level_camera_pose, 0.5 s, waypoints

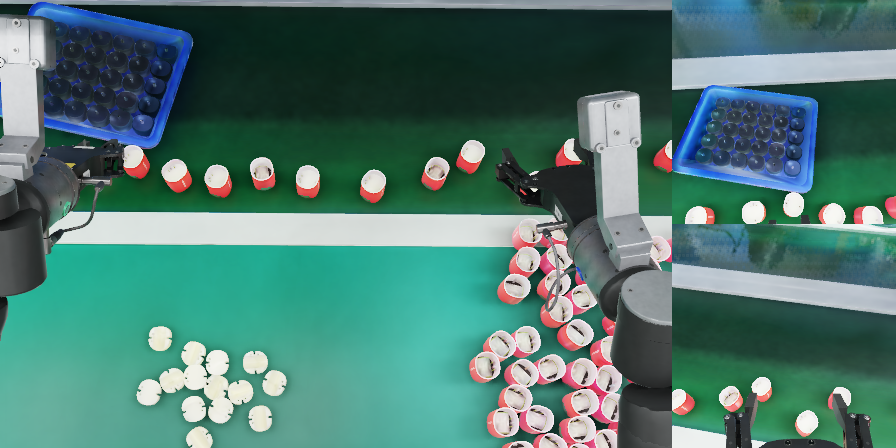R 229 710 318, -11 57 81, 99 -1 14, 70. L -253 735 335, 2 79 62, 100 0 -3, 23. Camera 851, 1 95 32, 100 -1 0
R557677329489557581599499514070 L437684334502579562600500497023

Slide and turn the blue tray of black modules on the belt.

L428688341483584551594499534022
